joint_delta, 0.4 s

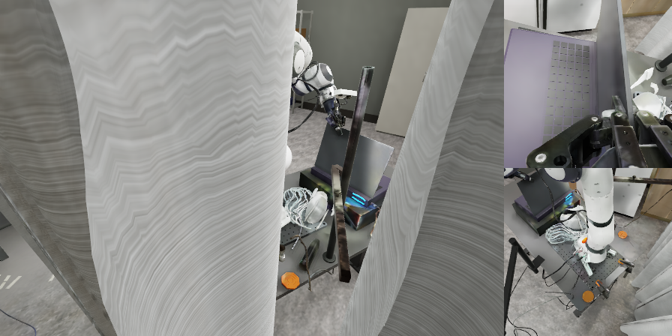R joints -128 8 -27 -112 -33 92 -69, -492 -63 342, 9 69 -72, 97 12 23, 6. Camera 391 693 805, -41 -75 -52, -88 48 0

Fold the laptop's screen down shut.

R428750511785592355274494
